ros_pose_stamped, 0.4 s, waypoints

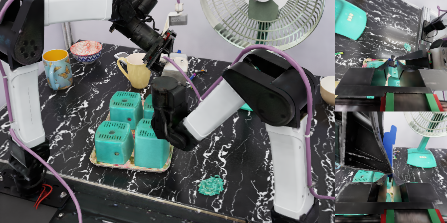R 305 44 164, 98 18 -1, 18 -98 -6, 15. L 313 44 203, 2 -84 -55, -95 -19 26, 26. Camera -475 -183 714, 76 23 -61, 30 -95 0
right_pose: {position: {x: 0.3050, y: 0.0438, z: 0.1636}, orientation: {x: -0.709, y: -0.043, z: -0.699, w: 0.083}}
right_gripper: {position: 0.0150}
left_pose: {position: {x: 0.3125, y: 0.0445, z: 0.2035}, orientation: {x: 0.718, y: -0.509, z: 0.282, w: 0.382}}
left_gripper: {position: 0.0264}

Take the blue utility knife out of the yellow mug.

right_pose: {position: {x: 0.3050, y: 0.0438, z: 0.1636}, orientation: {x: -0.711, y: -0.044, z: -0.697, w: 0.078}}
right_gripper: {position: 0.0000}
left_pose: {position: {x: 0.3187, y: 0.0323, z: 0.2077}, orientation: {x: 0.668, y: -0.487, z: 0.366, w: 0.428}}
left_gripper: {position: 0.0272}
